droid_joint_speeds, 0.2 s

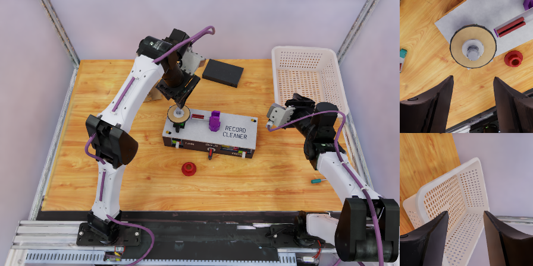R joints -1 67 35 15 -22 -74, 389 -278 207, 88 37 -29, 40 -26 88, 45. L joints -28 124 138 -86 5 11, 383 99 223, 23 -21 -95, -64 -77 2, 51. Camera -171 17 974, 50 1 -87, 1 -100 0

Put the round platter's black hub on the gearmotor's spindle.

[0.00, 0.00, 0.00, 0.00, 0.00, 0.00, 0.47, -0.02, 0.14, 0.14, -0.07, -0.01, -0.04, 0.39]
